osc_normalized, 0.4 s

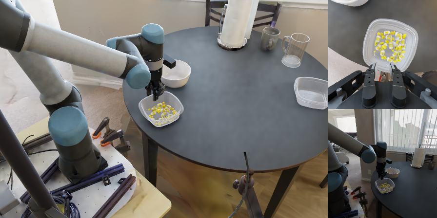R 360 -2 134, 0 5 -100, 1 -100 -5, 31. Camera -208 -646 916, 49 50 -71, 71 -70 0

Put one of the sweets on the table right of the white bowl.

[0.006, 0.003, -0.048, 0.002, -0.001, 0.040, 0.27]
